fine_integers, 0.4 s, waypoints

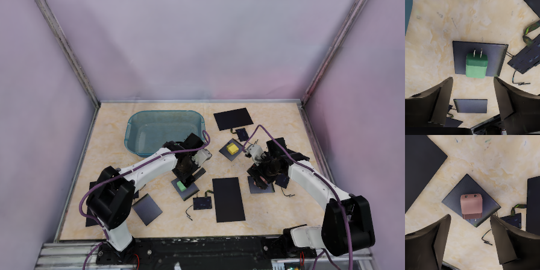R 261 -240 66, 30 26 -92, 72 -70 4, 70. L 267 93 70, 18 -16 -97, -78 -62 -4, 69. Camera -127 43 949, 57 -3 -82, -3 -100 2
26054,-24048,6612,-27231,-11645,-5806,6997,26671,9326,6993,27490,-13321,3616,6944

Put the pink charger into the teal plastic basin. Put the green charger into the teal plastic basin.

26200,-23714,6883,-26734,-12142,-5271,6934,26149,9149,6589,27110,-13955,2470,6896
